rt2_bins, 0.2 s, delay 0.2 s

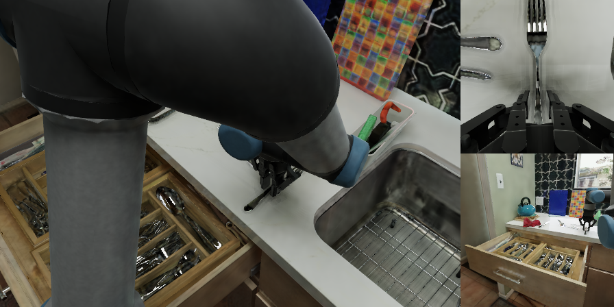R 391 -311 27, 0 0 -100, -94 -33 0, 22. Camera -130 -3 716, 66 -27 -70, -38 -92 0

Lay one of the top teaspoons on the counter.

0 128 142 148 131 130 128 189
